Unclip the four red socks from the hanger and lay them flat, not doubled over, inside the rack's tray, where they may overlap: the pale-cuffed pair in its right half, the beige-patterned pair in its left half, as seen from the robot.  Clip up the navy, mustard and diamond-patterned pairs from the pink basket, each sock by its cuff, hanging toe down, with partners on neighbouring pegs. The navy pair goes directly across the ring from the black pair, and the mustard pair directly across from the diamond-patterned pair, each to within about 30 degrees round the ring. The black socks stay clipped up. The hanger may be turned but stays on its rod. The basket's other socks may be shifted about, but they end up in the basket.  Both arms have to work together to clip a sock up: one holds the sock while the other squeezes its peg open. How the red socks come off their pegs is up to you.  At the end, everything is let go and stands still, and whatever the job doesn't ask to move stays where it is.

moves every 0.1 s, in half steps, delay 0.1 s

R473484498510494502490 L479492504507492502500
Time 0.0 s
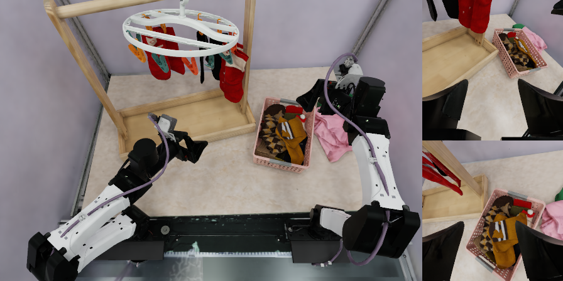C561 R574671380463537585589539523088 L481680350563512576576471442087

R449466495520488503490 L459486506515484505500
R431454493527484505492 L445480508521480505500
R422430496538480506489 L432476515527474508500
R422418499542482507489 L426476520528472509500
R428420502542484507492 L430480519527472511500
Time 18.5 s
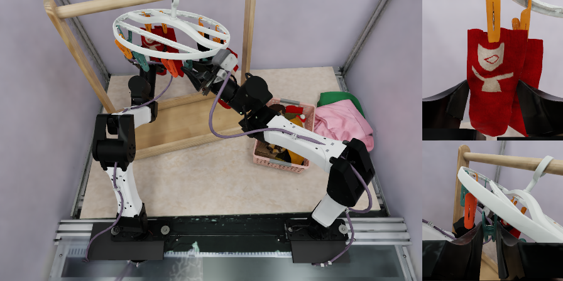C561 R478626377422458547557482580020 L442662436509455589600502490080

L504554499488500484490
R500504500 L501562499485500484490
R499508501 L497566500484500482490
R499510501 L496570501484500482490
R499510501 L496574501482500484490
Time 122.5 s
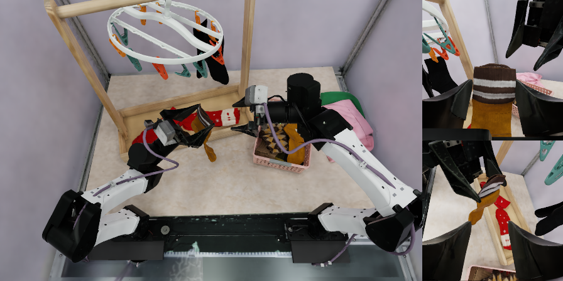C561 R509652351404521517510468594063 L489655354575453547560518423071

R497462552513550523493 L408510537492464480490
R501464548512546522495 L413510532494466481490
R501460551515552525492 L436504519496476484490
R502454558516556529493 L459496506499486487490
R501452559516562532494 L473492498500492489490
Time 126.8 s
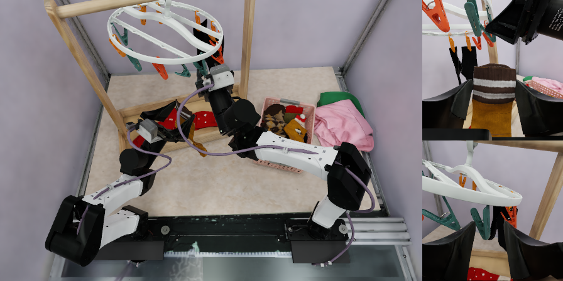C561 R492632381467463587594491532049 L474657361558449563576508436071

R468520519496492496500
R470530520493494493500
R468526522495494494500
R471522522495494494500
R472518523495494494500
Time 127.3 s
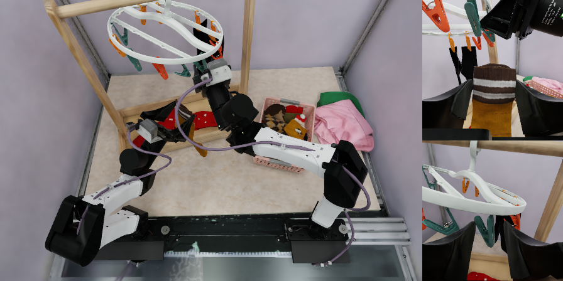C561 R490632384466463586594491533049 L474657361558449563576508436071

R474520519495494494500
R477522513495494494500
R478526509495494494500
R479526506496494496500
R479524506496496496500
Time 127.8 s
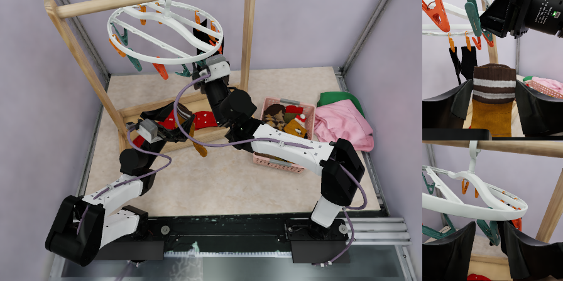C561 R489631386465463586594491534049 L474657361558449563576508436071

R480524505496496496500
R483522505496496496500
R489514502
R494504500
hold
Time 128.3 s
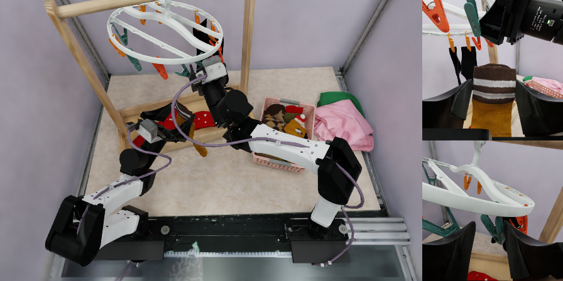C561 R487634387463466586593489536049 L474657361558449563576508436071

hold
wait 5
R504498502500514500500
R507498504500530497500
R512498507502544496500
R515500505502552493500
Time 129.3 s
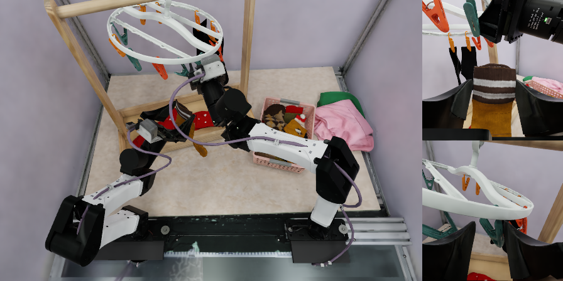C561 R487633388467465588594489531049 L474657361558449563576508436071

R520500501503556492490
R528494498503558494490
R534492495503558494485
R534492493503560494491
R537490493502546496478
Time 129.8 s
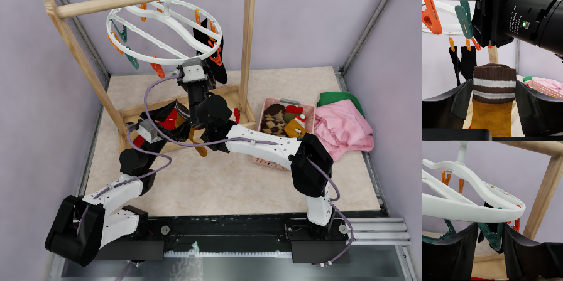C561 R486634388491464593599484503038 L474657361558449563576508436071

R536492494501532499482
R533494491499518499487
R524490491499512501500
R517494492499508501500
R513494493499506501500
